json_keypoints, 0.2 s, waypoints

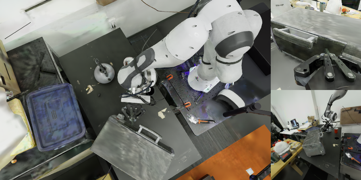R 504 42 188, 49 72 -49, 82 -57 0, 0. Camera 537 122 1187, -13 -23 -97, -87 50 0
{"arm": {"points": [444.5, -45.0, 246.3, 495.5, 47.2, 188.0, 512.0, 35.9, 188.0]}}

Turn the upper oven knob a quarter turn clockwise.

{"arm": {"points": [449.1, -41.9, 240.0, 500.2, 49.4, 180.4, 516.8, 37.9, 180.4]}}
